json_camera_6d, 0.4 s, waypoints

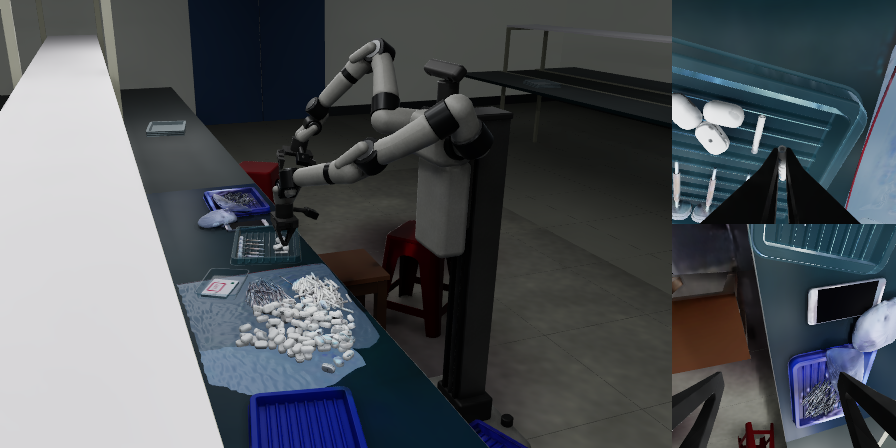R -155 -176 2330, -25 89 38, -94 -13 -31, 84. L -163 59 2094, -2 94 34, 35 33 -88, 5. Camera 824, 0 -94 -34
{"right": {"position": [-0.155, -0.176, 2.330], "rotation": [0.230, 0.436, -0.870, -0.942, -0.126, -0.312], "gripper": 0.084}, "left": {"position": [-0.163, 0.059, 2.094], "rotation": [0.937, -0.105, 0.332, 0.348, 0.326, -0.879], "gripper": 0.005}}

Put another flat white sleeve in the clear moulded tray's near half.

{"right": {"position": [-0.155, -0.176, 2.330], "rotation": [0.232, 0.436, -0.869, -0.941, -0.124, -0.314], "gripper": 0.085}, "left": {"position": [-0.160, 0.076, 2.105], "rotation": [0.940, -0.114, 0.322, 0.342, 0.329, -0.880], "gripper": 0.002}}
